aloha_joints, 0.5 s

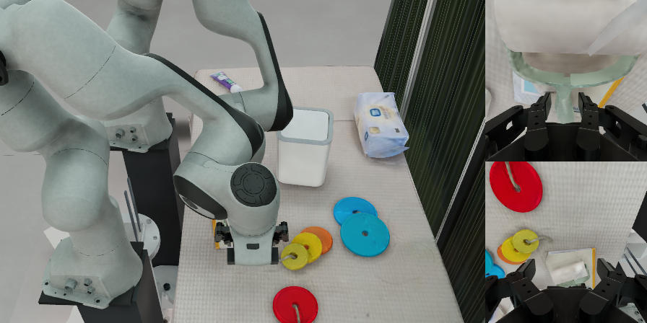R joints 10 -22 -24 -165 19 137 16, 324 -258 144, -2 38 -93, -100 -4 0, 85. L joints -2 22 -45 -139 33 128 -55, 277 -16 36, -10 39 -92, -91 -42 -7, 38. Camera 338 -904 1002, -3 72 -70, 100 4 -1
[-0.029, 0.378, -0.782, -2.433, 0.577, 2.227, -0.952, 0.45, 0.171, -0.382, -0.423, -2.872, 0.323, 2.387, 0.272, 1.00]

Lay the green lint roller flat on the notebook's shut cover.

[0.031, 0.209, -0.864, -2.467, 0.408, 2.180, -0.823, 1.00, 0.171, -0.382, -0.423, -2.872, 0.323, 2.387, 0.272, 1.00]
